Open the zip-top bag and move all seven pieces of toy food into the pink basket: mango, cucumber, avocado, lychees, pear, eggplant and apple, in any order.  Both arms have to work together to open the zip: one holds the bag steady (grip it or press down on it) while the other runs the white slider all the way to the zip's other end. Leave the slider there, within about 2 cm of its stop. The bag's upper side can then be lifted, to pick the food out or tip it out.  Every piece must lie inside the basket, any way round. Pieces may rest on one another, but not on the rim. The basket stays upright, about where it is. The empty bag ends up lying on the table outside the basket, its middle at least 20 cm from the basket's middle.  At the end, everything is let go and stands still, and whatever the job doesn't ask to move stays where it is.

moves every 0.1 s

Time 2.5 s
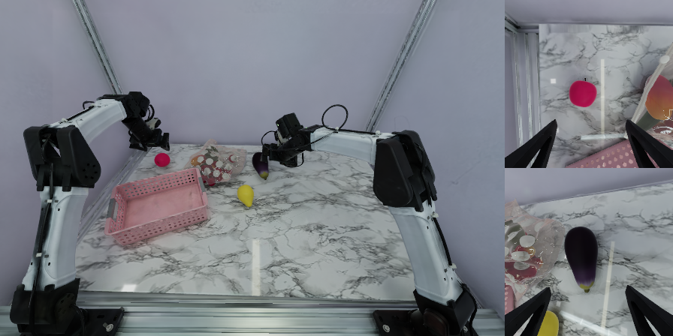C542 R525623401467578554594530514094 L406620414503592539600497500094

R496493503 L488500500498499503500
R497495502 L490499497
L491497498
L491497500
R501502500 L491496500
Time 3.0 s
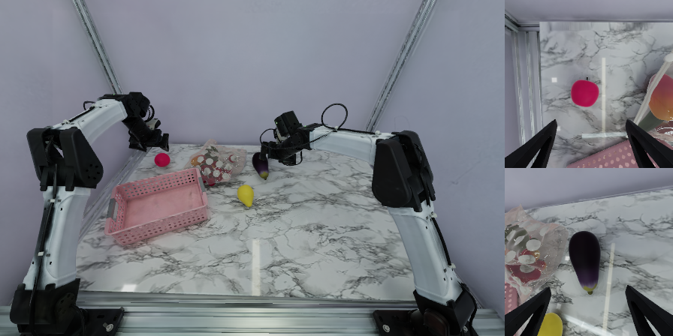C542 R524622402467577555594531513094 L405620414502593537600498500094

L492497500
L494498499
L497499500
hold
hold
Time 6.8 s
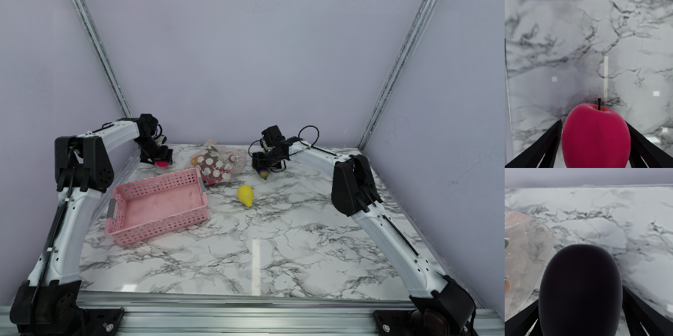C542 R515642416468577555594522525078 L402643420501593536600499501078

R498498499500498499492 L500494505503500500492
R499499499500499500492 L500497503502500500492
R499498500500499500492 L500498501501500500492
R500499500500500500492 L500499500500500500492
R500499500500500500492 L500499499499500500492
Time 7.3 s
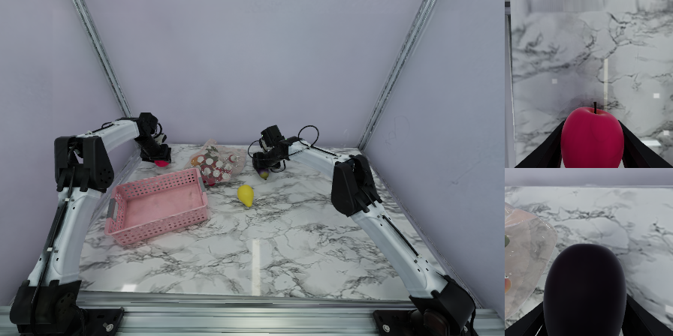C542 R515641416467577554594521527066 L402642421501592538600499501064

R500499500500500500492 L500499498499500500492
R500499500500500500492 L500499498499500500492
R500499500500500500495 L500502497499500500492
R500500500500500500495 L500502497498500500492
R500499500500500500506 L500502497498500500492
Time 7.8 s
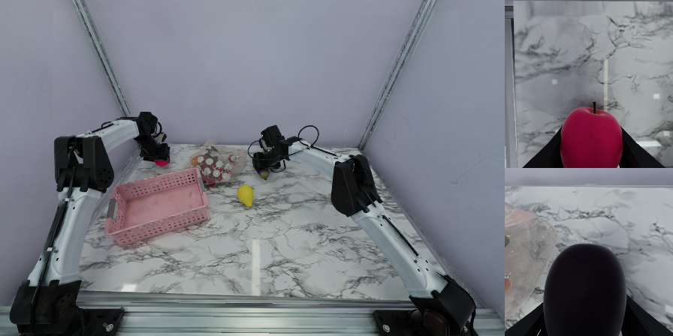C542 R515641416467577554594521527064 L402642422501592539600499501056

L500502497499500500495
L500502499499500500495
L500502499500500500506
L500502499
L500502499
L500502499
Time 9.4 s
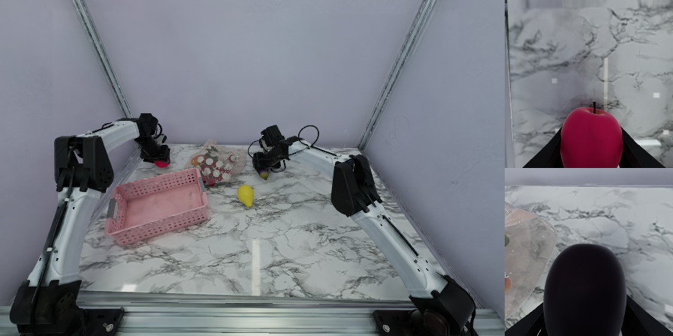C542 R515641415468578554594521527064 L402643421501593537600499501056

L500497500
L500497500
L500497500
L500497500
L500498500
L500498500
L500498500
L500498500
L500498500
L500498500
L500498500
R501495499 L500492500
R503489497 L500486499
R507475492 L500470498503500500500
R511461486 L500454496505500500500
R514447475500498501500 L500437497507500500500
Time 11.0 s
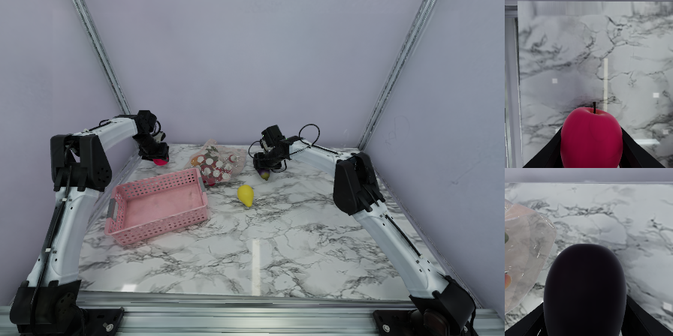C542 R516640413468579553594520526064 L402637420501592539600499501056

R514435469501496501500 L500429495508500500500
R510439462503492502500 L500442491505502500500
R504447458504489503500 L501455488503503500500
R501464454502487503500 L501466486501504500500
R496476452502485502500 L502476480499508500500
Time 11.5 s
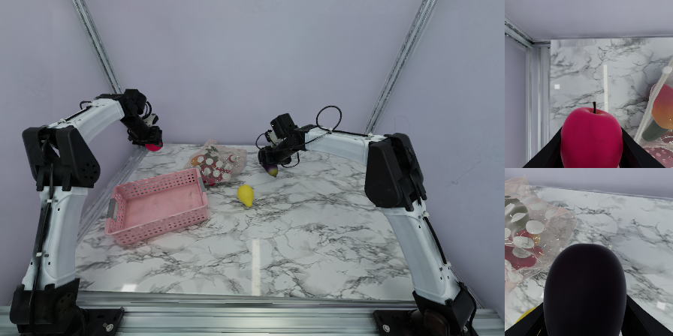C542 R521625401465579551593520532064 L402618418501589545600500499056

R493481451502484502500 L502484474497512500500
R494482452502484502500 L503492470495514499500
R494478452502484503500 L503497469494516499500
R495475452503484504500 L505500469493517499500
R496475450503483504500 L506504467492518499500
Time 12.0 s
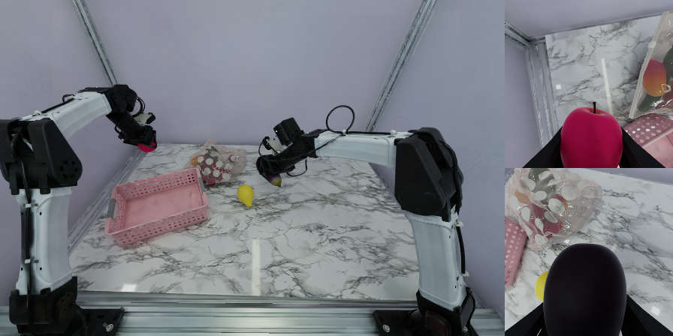C542 R519622382457580542585520549064 L402612407506591540599501483056

R497480461502487504500 L507504474494515498500
R496483460502486504500 L507504473494515498500
R496487457501486503500 L506503472494516498500
R498492448500485502500 L506503467492517498500
R497491458500488502500 L506502474494514498500
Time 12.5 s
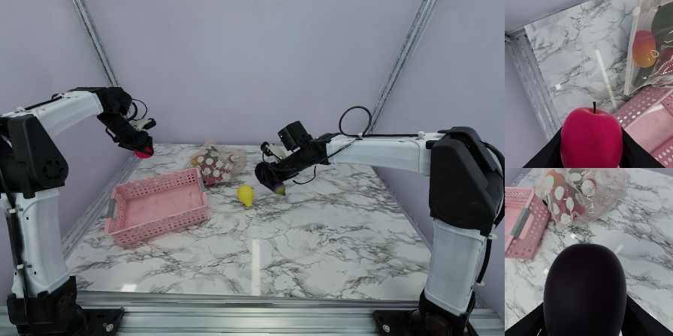C542 R518619370450579536577521560064 L403612397511594533595501468056

R494492458501488503500 L506502472493514498500
R493497458501489503500 L507504470493515498500
R495505449500488502500 L507505464491517497500
R495503459500490502500 L506505471492514497500
R493502461501491503500 L506503472493514497500
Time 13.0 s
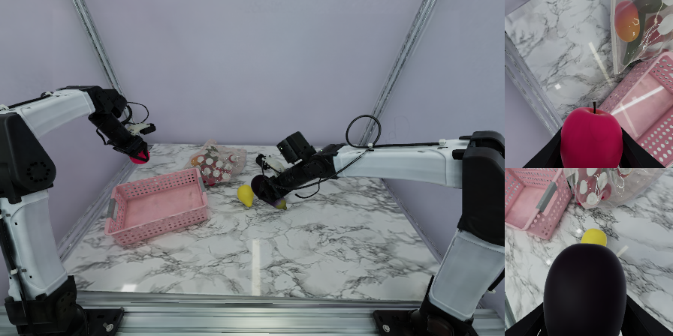C542 R515620354446579529567521571064 L404611387515596525588499452056

R493502462501492503500 L507504472492514497500
R493508454500491503500 L508506466491515497500
R494505461500492502500 L507505473492512497500
R493508464500493503500 L507505468491514497500
R494511466501494503500 L507504464491516497500
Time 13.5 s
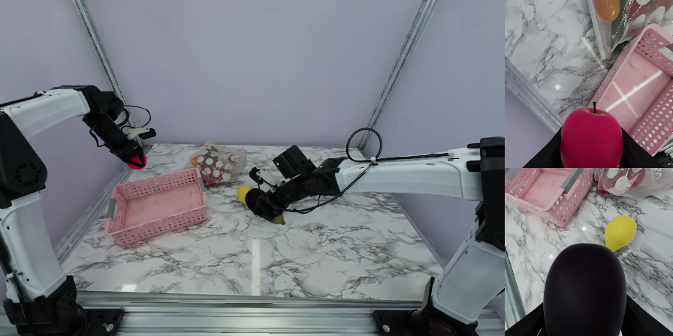C542 R511622342443578524560521577064 L405610379517597518580497441056

R495514464500494502500 L507505461490517497500
R494521467500495502500 L507504454488519497500
R493523475500497503500 L508503451488522497500
R497519485501500503500 L507504459489518497500
R499523491 L508505455488519497500
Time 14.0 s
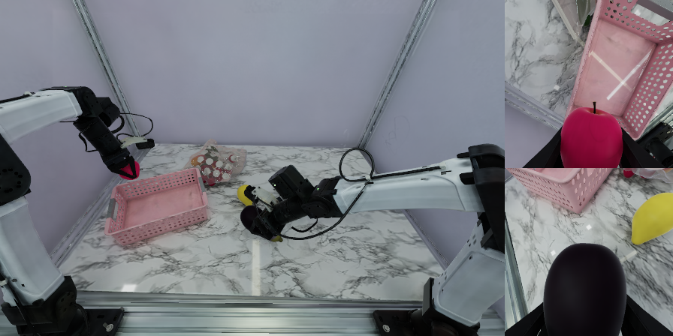C542 R508630331440577520553521582064 L406610365518598506565492424056

R499527494499503501500 L508504453487521497500
R502528496498503500500 L508506459488518497500
R505529495497503499500 L508505455487519497500
R506526495497502499500 L509506452486521498500
R506519495497502500500 L509518452485520498500
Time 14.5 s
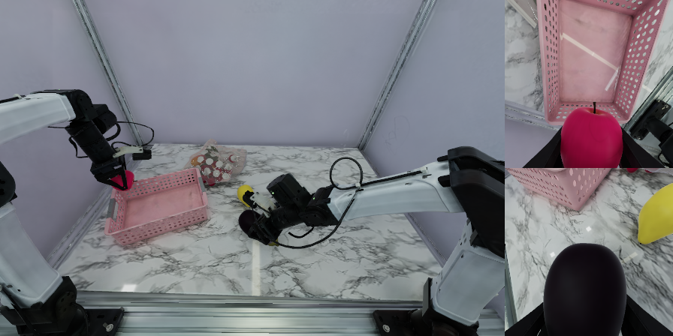C542 R506635331439576521553520582064 L406610353519598495549486414056

R506517495497502499500 L508526455485518499500
R507516494497502499514 L508538468486512499500
R508515494497502498513 L507546479488508499500
R508515493496502498510 L505541491492504499500
R511513492496502497509 L505544495493503500500
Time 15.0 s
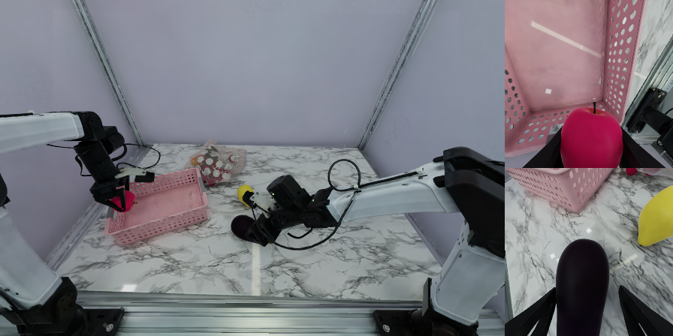C542 R506636331437575522553521582078 L408621341517597481537476410056

R512510492496502497509 L506548496493502500500
R516494492497501498506 L507551493493502499500
R519478492 L508550491492501499500
R526465491 L507538494494500499500
R530454491500501500500 L507528496495500499500
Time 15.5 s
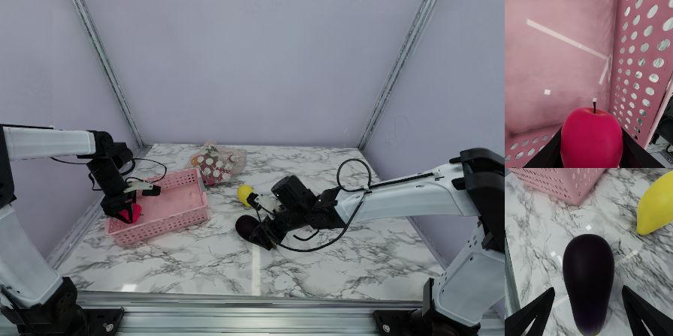C542 R510632328439576521554521581085 L409633339517596480535475410056

R530458492 L506522496495500499500
R536466496501503497495 L505518493493499499500
R540474498501504495495 L505516492492499499500
R541478500502505495492 L504514491492499499500
R544477506505506495492 L504514490491499499514
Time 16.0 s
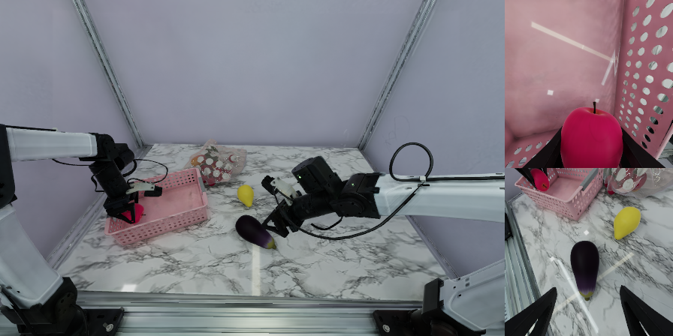C542 R519617329438573527558520579077 L409635341516597482535477409057

R545477510507508495492 L505514489491499499508
R546478514508509494492 L504513489491499499505
R537486510506507494492 L504512489491499499500
R537486511507507494492 L503503493494499499500
R538485512508507494492 L501493497497499499500
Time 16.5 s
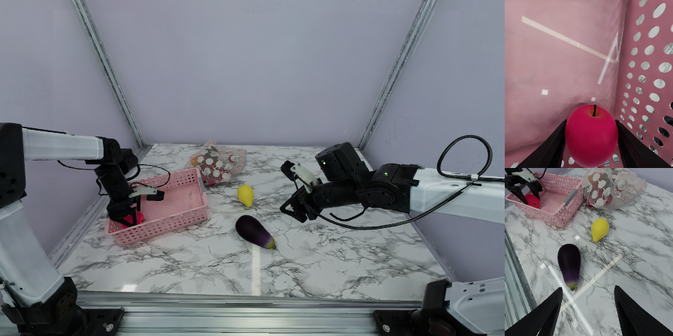C542 R531608335442571540566512574063 L410639339516596476535472411064

R540482514508508495492 L501487499
R539480522509509496492 L498475503
R535482528509508497492 L497463509
R529485529508507497492 L496459512503500499500
R520486536508505498492 L495456510
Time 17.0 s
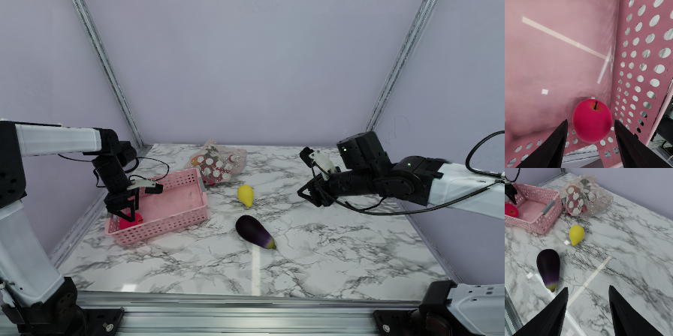C542 R543603343450569552575504567049 L410632341516596476535471411064

R510485541508504500492 L494455505
R503483549509503502492 L493451506502501499500
R499482553509502504492 L502452505503504499506
R497480554510501505492 L512457500503506499506
R496478548510500506492 L517463496503507499500
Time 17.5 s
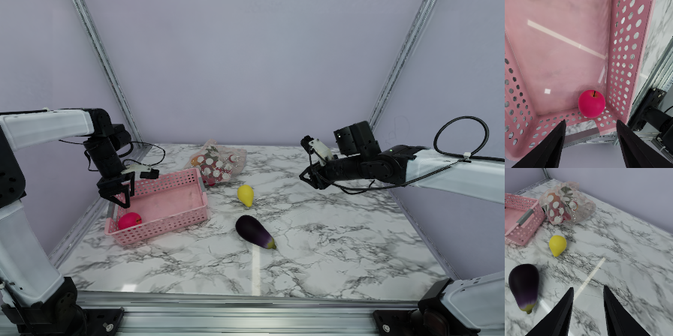C542 R546603360454566559579501561036 L410620345516596477534473410069

R495478538509499505493 L529469493504510499506
R495479528508499505500 L537472492506511499505
R496480522507498504500 L539474493507511498500
R497481516506498503500 L541474494508510498506
R498483512505498502500 L542474495509509497506
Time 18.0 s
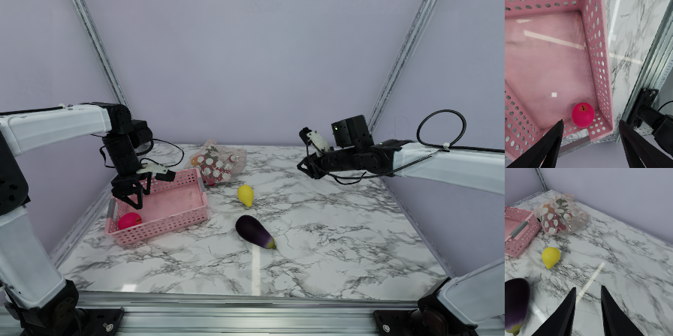C542 R545601368452563562580501560031 L424616341512596476519474405078

R498485508505498502500 L544475496509509497505
R498486506504498502500 L534477498509506497500
R499486506504498502500 L535476499509506496507
R499487506504498501500 L537476499509506496506
R499488505503499501500 L543475500510508496500
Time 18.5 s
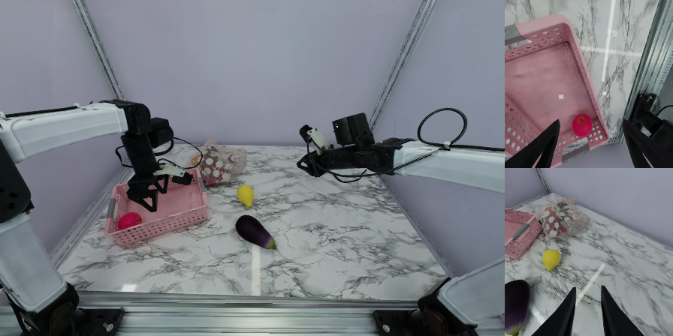C542 R545599369451561563579501561031 L438613339509597479507479403086

R499491504 L536477500509507496500
R499496502 L537480499508507496506
L536484499507507497506
L543484499508509497500
L536487500506508497500
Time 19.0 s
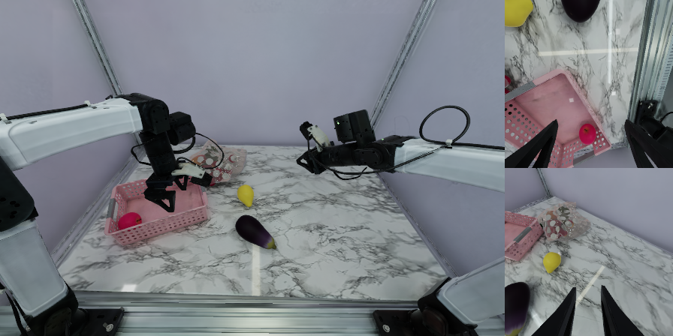C542 R544597370450559563579500562031 L454608336510598485493486401092

L536493500506508498500
L535496502507508498500
L542497501509510498500
L536496503509509498500
L538498504510509497500
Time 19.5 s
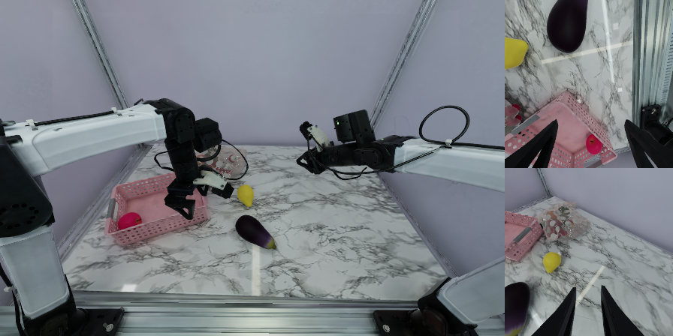C542 R544597370450559563579500562031 L468610331507599487479488403092

L539499506511509496500
L544502507512511496500
L539500507511510496500
L542500506511510495500
L542500507511511495500
